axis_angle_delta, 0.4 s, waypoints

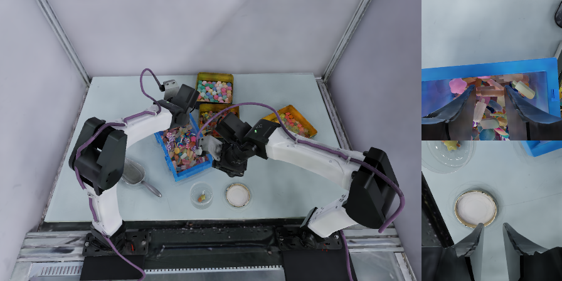R 194 -62 132, 9 37 -92, 98 -20 2, 22. L 425 135 105, 69 27 -67, 34 -94 -3, 31. Camera -142 16 859, 53 -2 -85, -3 -100 1

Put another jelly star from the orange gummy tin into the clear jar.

right position: 3.8 -5.9 -0.1; rotation: 0.00 -0.18 -0.98 16.5; gripper: 2.2
left position: -4.2 -1.4 5.0; rotation: -0.19 0.05 -0.98 8.8; gripper: 0.0
